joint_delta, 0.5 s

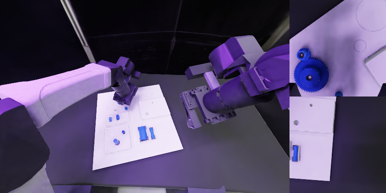R joints 11 81 82 -74 -1 -5, 248 -200 185, 28 8 -96, 29 -96 1, 74. L joints -23 120 96 -50 0 0, 392 83 44, 26 -11 -96, -39 -92 0, 39. Camera 121 -17 510, 57 0 -82, 1 -100 0

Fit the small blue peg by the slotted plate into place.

R500500500500500500501 L499517492500500500501
